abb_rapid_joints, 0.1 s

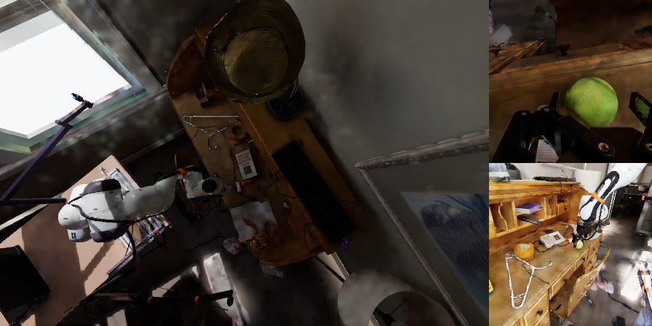R joints -39 34 10 -120 -4 157 -5, 522 -280 30, 7 0 -100, 38 93 3, 83. Camera 595 -426 1302, 10 12 -99, 74 -67 0
MoveAbsJ [-39.1,34.2,9.8,-119.6,-4.5,156.8,-5.2], vmax, fine, tool0;
g_MoveTo 83.2;

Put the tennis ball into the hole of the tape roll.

MoveAbsJ [-37.6,34.5,8.0,-119.9,-6.0,159.2,-3.7], vmax, fine, tool0;
g_MoveTo 83.1;
